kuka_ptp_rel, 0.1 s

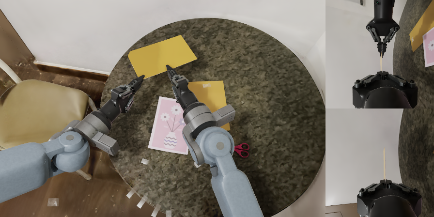R joints -49 82 6 100 102 -1 28, 622 23 157, 86 46 -20, -18 -10 -98, 2. L joints 6 -30 62 -105 9 15 -25, 580 96 158, 85 -52 -10, -18 -11 -98, 2. Camera 151 0 910, 41 3 -91, 8 -100 0

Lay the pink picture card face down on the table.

R: GRIP(0.0)
L: GRIP(23.8)
